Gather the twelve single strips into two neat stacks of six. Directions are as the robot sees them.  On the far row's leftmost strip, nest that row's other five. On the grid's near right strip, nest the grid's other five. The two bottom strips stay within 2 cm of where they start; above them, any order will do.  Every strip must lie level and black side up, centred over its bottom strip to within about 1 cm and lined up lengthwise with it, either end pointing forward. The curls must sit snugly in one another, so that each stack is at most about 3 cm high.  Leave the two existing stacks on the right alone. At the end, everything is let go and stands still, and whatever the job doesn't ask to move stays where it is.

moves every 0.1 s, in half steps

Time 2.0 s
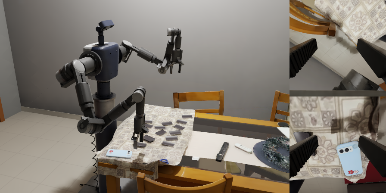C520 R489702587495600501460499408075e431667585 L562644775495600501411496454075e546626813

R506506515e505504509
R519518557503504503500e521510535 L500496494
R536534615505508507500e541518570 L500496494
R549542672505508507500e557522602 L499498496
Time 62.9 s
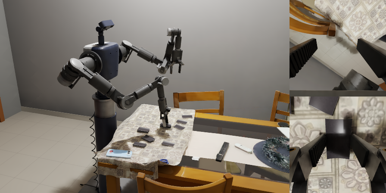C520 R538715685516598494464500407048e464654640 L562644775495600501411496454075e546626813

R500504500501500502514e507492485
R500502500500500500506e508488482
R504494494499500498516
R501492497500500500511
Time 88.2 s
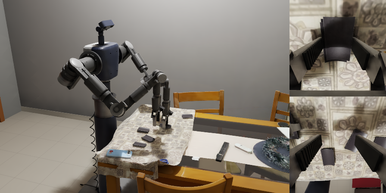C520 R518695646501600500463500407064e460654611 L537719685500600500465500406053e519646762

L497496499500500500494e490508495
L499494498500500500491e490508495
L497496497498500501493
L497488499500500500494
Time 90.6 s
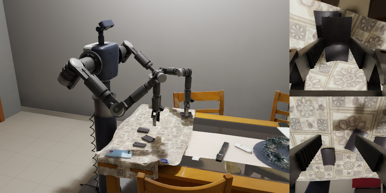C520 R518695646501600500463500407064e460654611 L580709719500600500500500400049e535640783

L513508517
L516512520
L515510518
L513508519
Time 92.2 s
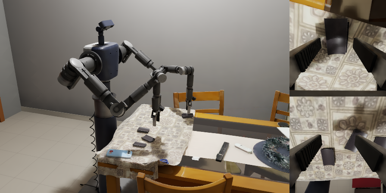C520 R518695646501600500463500407064e460654611 L584707723500600500499500400063e538637787

hold
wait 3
L490494502e499506503
L469474503e497516510
L448456511e494526517
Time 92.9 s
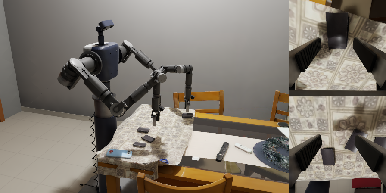C520 R518695646501600500463500407064e460654611 L580703724499600501499501400063e537639789

L441448520e493532522
L447452524e493530522
L465470520e496520517
L486488509e496510508
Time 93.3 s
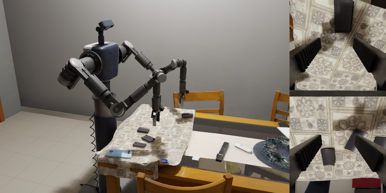C520 R518695646501600500463500407064e460654611 L571694728500600500499500400063e536643792

hold
hold
hold
hold
L511506496500500500489
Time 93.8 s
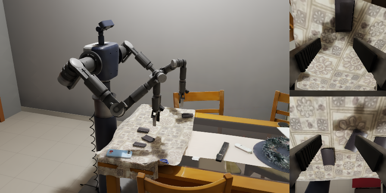C520 R518695646501600500463500407064e460654611 L571694729499600500499500400063e536644792

L521508494499500498489
L526508495501500497492
L525510493
L523508493
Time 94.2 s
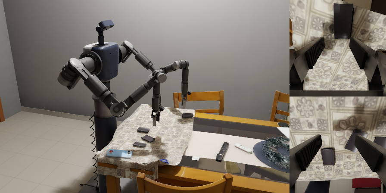C520 R518695646501600500463500407064e460654611 L576697728500600501499501400051e537642791

L523506493500500500486
L525508493500498500486
L525508493500498500490
L525508493
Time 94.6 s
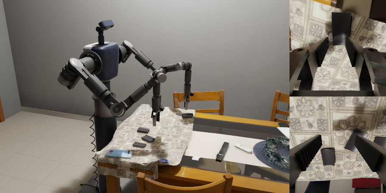C520 R518695646501600500463500407064e460654611 L581699726500600501500501400035e537639789

L521506494
L521506494500500500492
L526508495500500500492
L528508494500500500494e507472491
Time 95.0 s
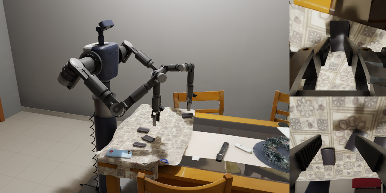C520 R518695646501600500463500407064e460654611 L586701725500600500500500400027e538635787

L525508493
L524506495
L522510496
L523512498
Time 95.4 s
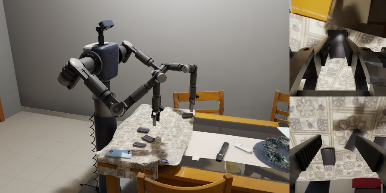C520 R518695646501600500463500407064e460654611 L590703724500600500500500400027e539631785

L523512500
L523512500
L523514500
L523514500
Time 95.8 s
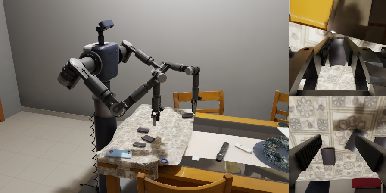C520 R518695646501600500463500407064e460654611 L596707724500600501499501400027e539627781

L523512500
L515504499
L508510499
L508522499
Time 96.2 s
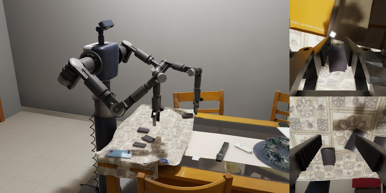C520 R518695646501600500463500407064e460654611 L599710724500600501499501400027e538623777

L506526500
L506526498
L504520499
L491510499
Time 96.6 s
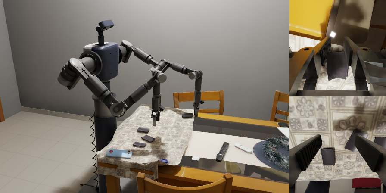C520 R518695646501600500463500407064e460654611 L600714723500600500499500400027e537622775

L483506500
L480508503
L477506502
L486504503e506512521
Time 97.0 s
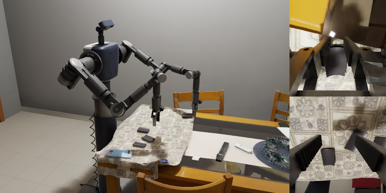C520 R518695646501600500463500407064e460654611 L596714723500600500499500400027e538628779

L496502501e506498511
L508474505502500499518
L509450501500500500518
L487430499499500498533
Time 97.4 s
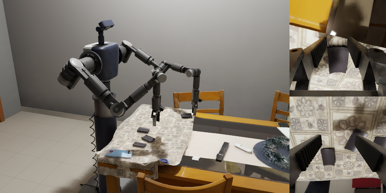C520 R518695646501600500463500407064e460654611 L596710724500600501500501400042e539626780

L461422499500500500523
L447430501499502498515
L436438500
L462468501
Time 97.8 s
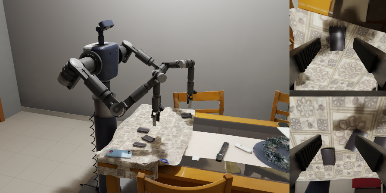C520 R518695646501600500463500407064e460654611 L585693723501600500500500400064e541630787

L491492499
hold
hold
hold
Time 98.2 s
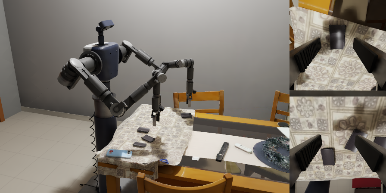C520 R518695646501600500463500407064e460654611 L584693723501600500499500400064e541630788

hold
hold
hold
hold
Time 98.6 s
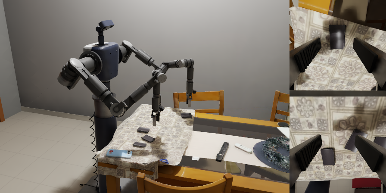C520 R518695646501600500463500407064e460654611 L584693723501600500499500400064e541630788

hold
hold
hold
hold
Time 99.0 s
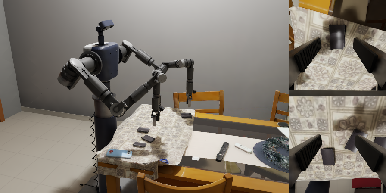C520 R518695646501600500463500407064e460654611 L584693723501600500499500400064e541630788

done
